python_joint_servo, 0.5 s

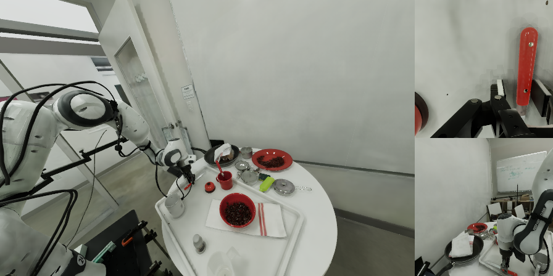R joints 21 42 -3 -118 2 158 14, 540 171 26, -1 -3 -100, -7 100 -2, 31. Camera 304 -470 592, 55 74 -38, 71 -66 -25
arm.servo_j([0.365, 0.733, -0.050, -2.056, 0.034, 2.756, 0.239])
arm.gripper.move(0.031)

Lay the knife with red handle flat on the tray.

arm.servo_j([0.351, 0.747, -0.034, -2.053, 0.047, 2.792, 0.234])
arm.gripper.move(0.000)
